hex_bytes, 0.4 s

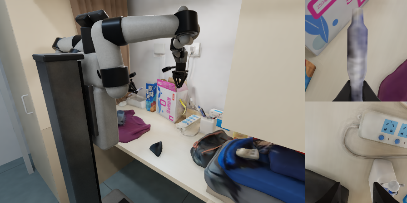R 156 235 909, -1 100 -4, 50 4 87, 26. L -118 325 1090, 77 63 -14, -29 14 -95, 8. Camera 526, 0 34 94, 100 0 0

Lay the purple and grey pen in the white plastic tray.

587AB591594A67A4F1B4D5025C155F8E432D78EFFF
